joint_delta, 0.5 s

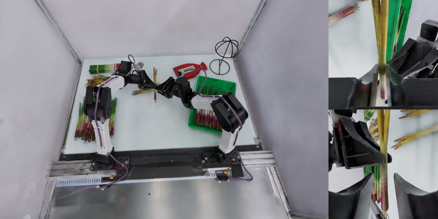R joints 33 106 56 30 -12 69, 392 29 130, 65 67 -34, -2 -43 -90, 34. L joints -13 122 86 -14 56 -41, 426 55 121, 18 -89 -43, 0 -43 90, 12. Camera -169 13 963, 45 -1 -89, -5 -100 -1

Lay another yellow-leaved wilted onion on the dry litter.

R434364531199445331500 L548484507476439489498
